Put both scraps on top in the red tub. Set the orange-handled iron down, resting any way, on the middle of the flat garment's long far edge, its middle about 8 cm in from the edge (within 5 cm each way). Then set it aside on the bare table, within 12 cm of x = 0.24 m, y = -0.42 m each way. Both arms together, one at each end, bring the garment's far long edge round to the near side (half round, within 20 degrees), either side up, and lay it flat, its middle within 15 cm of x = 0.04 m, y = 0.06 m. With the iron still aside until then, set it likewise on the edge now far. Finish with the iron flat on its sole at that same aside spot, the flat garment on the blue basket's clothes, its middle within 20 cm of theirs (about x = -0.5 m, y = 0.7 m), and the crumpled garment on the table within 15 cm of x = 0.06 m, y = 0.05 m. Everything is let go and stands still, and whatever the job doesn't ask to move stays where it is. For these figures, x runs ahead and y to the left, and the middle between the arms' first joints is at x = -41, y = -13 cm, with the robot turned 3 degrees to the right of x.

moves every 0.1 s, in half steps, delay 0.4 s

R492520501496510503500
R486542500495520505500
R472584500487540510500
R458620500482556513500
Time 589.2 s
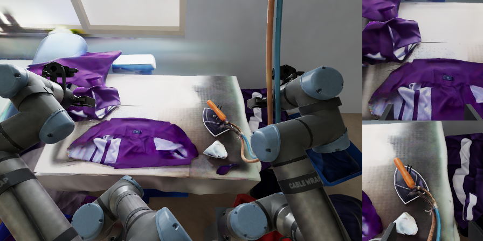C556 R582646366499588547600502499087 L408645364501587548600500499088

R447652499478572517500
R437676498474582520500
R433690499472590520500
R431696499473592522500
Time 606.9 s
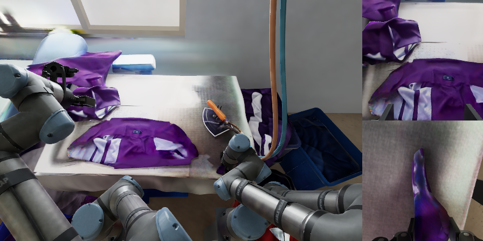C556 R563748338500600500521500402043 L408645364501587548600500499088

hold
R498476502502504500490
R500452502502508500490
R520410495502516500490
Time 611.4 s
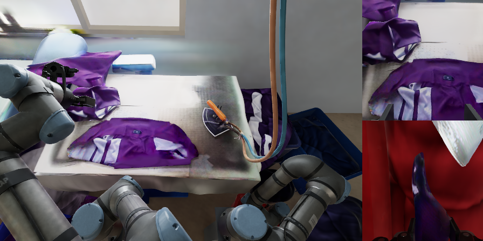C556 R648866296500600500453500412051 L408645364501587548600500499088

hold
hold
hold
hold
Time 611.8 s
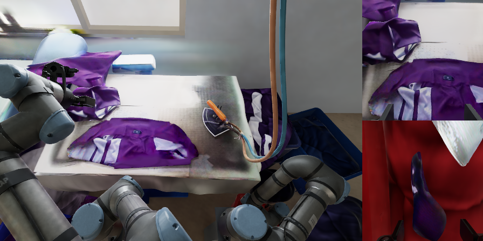C556 R648866296500600500453500412071 L408645364501587548600500499088

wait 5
R500474502500494500500
R500448500500486500500
R498396500500472500500
R498352500500460500500
R498312500500450500500
R498288500500444500500
R498274498500440500500
R498266498500438500500
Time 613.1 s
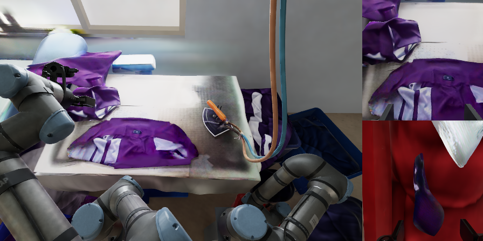C556 R648860296500600500458500409071 L408645364501587548600500499088

R496264499500438500500
R494262499500440500500
R490262503500440500500
R487262506500442500500
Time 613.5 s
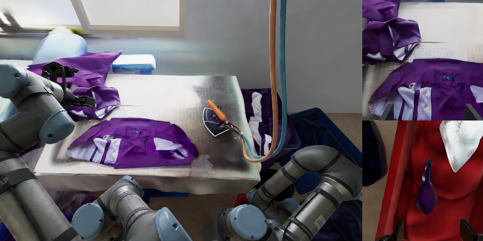C556 R649836296500600500479500402071 L408645364501587548600500499088

R484264512500440500500
R478264519500440500500
R474266528500436500500
R468268535500436500500
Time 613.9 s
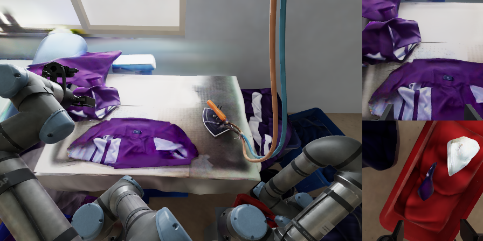C556 R649804297500600500507500400071 L408645364501587548600500499088

R460272548500432500500
R453274557500430500500
R445280570498428500500
R440284581500426500500
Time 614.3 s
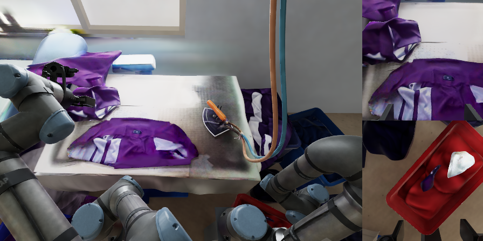C556 R647775300500600501532500405071 L408645364501587548600500499088

R428296597500424500500
R420304610500422500500
R406324626500422500500
R396340639500422500500
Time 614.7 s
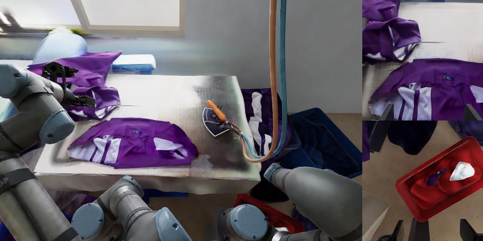C556 R642752306500600500555500416071 L408645364501587548600500499088

R384364653500426500500
R375382662500426500500
R366406672498430500500
R361422678498432500500
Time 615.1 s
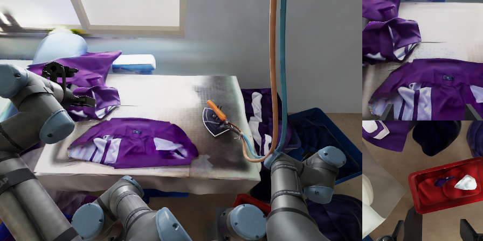C556 R634728320500600501578500438071 L408645364501587548600500499088

R355442683498436500500
R352456686500438500500
R350470688500440500495
R348480688500440500495
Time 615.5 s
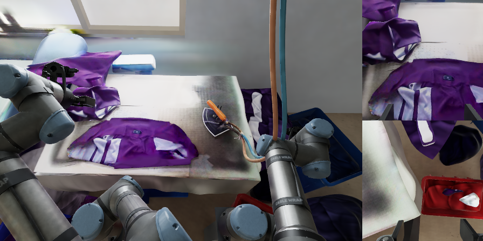C556 R619714339500600501593500464071 L408645364501587548600500499088

R348486688500438500493
R348490690500438500490
R348494690500436500494
R346494691500436500500
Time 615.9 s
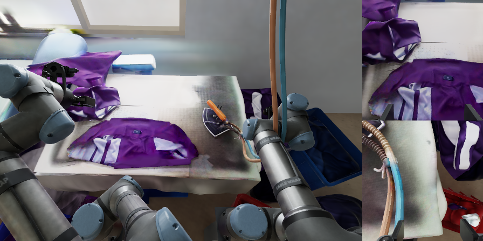C556 R600707364500600500600500493071 L408645364501587548600500499088

R350496688500438500500
R352496686500438500500
R370498659500446500500
R389500636500454500500
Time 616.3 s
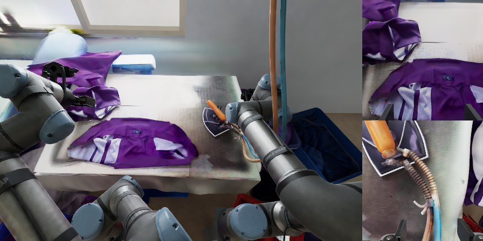C556 R585706384500600500599500516064 L408645364501587548600500499088

R424500593500468500500
R452502559500480500500
R472502532500490500500
R486502516
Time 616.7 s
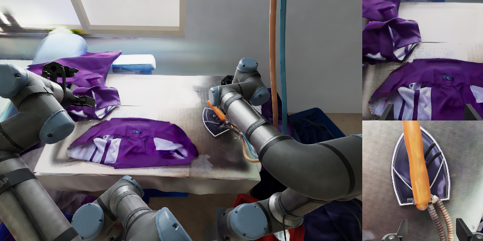C556 R566705407500600500591500542063 L408645364501587548600500499088

R493502507
R497502505
hold
hold
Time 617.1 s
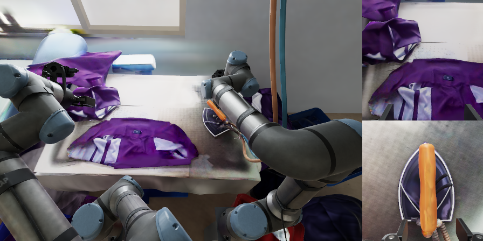C556 R561705414500600500587500549063 L408645364501587548600500499088

hold
hold
hold
hold
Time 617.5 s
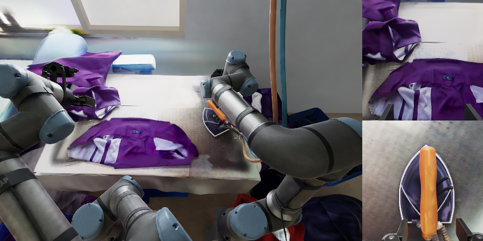C556 R560705415500600500587500550063 L408645364501587548600500499088

R500522498
R500542498
R500574500500502500500
R500600500
R500608500
R500608500
R500590500
R500572500
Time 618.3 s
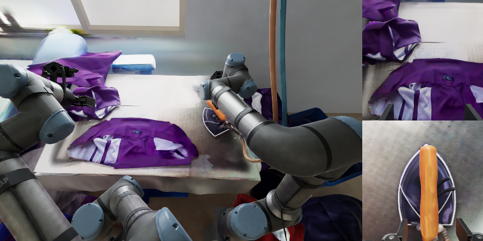C556 R560709415500600500587500550063 L408645364501587548600500499088

R500548500
R500530500
R500516500500502500460
R500508500500502500460
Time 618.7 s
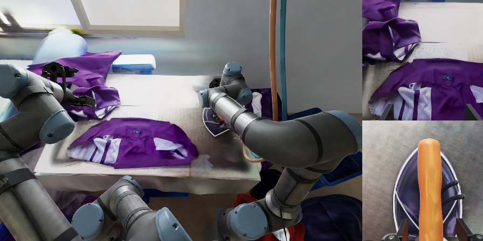C556 R560722415500600500587500549063 L408645364501587548600500499088

R500502500500502500460
hold
R500496500500500500460
R500494500500500500461
